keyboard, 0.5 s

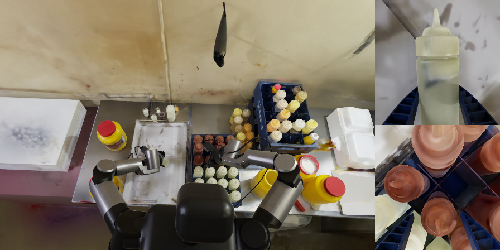R 166 1197 394, -24 95 22, 69 0 73, 70. L -163 1301 435, -2 92 38, 57 -31 76, 52. Camera 1359, 2 88 47, 100 -2 0

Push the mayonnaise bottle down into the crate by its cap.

R> a4 r114 s15 k1 q3 z14 L> d3 r84 s2 k5 q31 l32 x41
